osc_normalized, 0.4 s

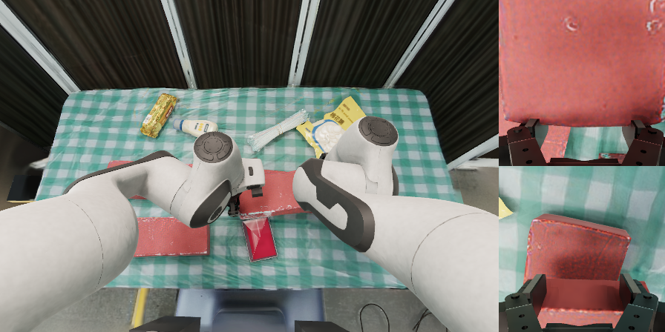R 459 -214 125, 0 8 -100, -99 -15 -1, 59. L 424 34 115, 0 -4 -100, -99 -16 1, 59. Camera 210 -32 881, 38 3 -92, 3 -100 -2

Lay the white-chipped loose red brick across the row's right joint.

[0.075, 0.344, -0.163, 0.006, -0.001, -0.213, -0.40, 0.263, 0.345, -0.161, 0.004, 0.000, -0.214, -0.40]
